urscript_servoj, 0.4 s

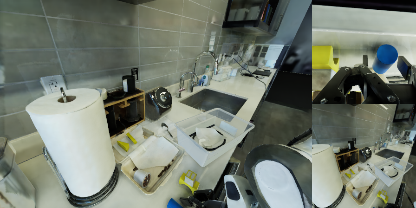R joints 11 3 39 -152 -116 150 144, 336 348 22, 68 19 -71, -26 97 1, 53. Camera 235 512 453, 72 -52 -46, -58 -82 3
servoj([0.1949, 0.0569, 0.6876, -2.6467, -2.0187, 2.6265, 2.5099])
rq_move(101)

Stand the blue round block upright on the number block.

servoj([0.2031, 0.0531, 0.6833, -2.6495, -2.0148, 2.6295, 2.5038])
rq_move(98)
